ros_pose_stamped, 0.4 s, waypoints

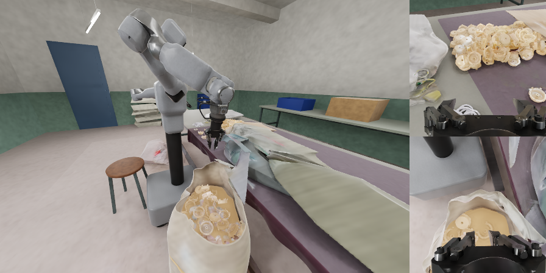R 95 -519 168, 1 23 -97, 98 -21 -4, 21. L 297 425 228, 72 -36 -59, -42 -91 4, 88. Camera -176 -1035 471, 38 85 -37, 91 -40 1
right_pose: {position: {x: 0.0951, y: -0.5187, z: 0.1683}, orientation: {x: -0.775, y: -0.621, z: -0.077, w: 0.089}}
right_gripper: {position: 0.0208}
left_pose: {position: {x: 0.2969, y: 0.4245, z: 0.2278}, orientation: {x: 0.873, y: -0.181, z: 0.438, w: 0.113}}
left_gripper: {position: 0.0878}

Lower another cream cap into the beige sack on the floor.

right_pose: {position: {x: 0.1404, y: -0.4078, z: 0.2560}, orientation: {x: -0.734, y: -0.668, z: -0.092, w: 0.089}}
right_gripper: {position: 0.0212}
